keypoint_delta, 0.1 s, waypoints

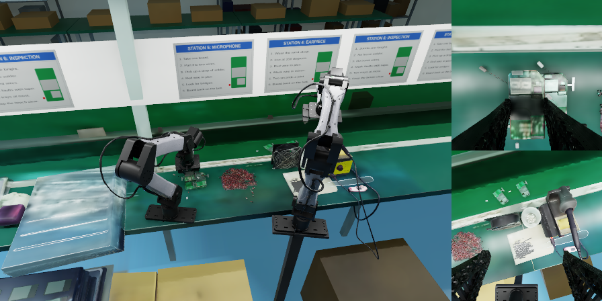R 361 599 911, 5 88 47, 99 1 -12, 94. L -165 846 891, -3 94 33, 99 -1 14, 43. Camera 902, 0 63 78, 100 0 0

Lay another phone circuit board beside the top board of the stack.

R500500500 L499512491483503496503500497
